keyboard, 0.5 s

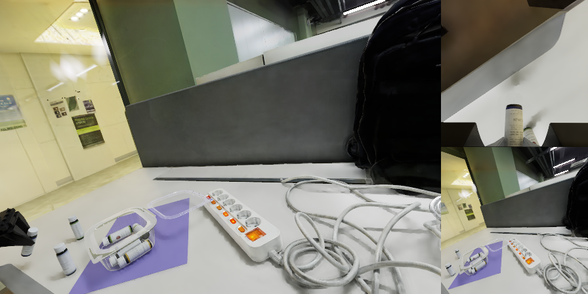R -583 251 504, -1 96 28, -46 -25 85, 20. Camera 329, -5 23 97, 97 22 0

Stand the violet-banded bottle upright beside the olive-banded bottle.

> d2 r3 s1 i3 q12 l16 x20
